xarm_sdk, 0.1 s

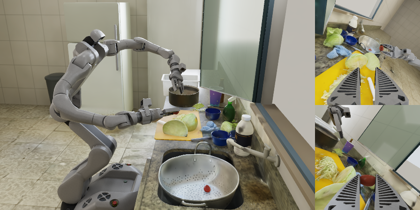R 544 -256 332, 78 62 -7, 52 -60 61, 42. L 551 50 364, 15 -88 -44, -78 -38 50, 43. Camera 604 -1763 920, -10 93 -34, 99 11 0
right.set_servo_cartesian([543.6, -256.4, 332.2, 96.2, -52.1, 123.2])
right.set_gripper_position(296)
left.set_servo_cartesian([551.3, 50.0, 364.1, 131.5, -48.1, -23.6])
left.set_gripper_position(308)

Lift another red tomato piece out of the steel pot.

right.set_servo_cartesian([548.1, -275.1, 320.4, 99.9, -56.4, 114.7])
right.set_gripper_position(297)
left.set_servo_cartesian([556.1, 76.9, 359.7, 135.0, -45.2, -23.3])
left.set_gripper_position(320)
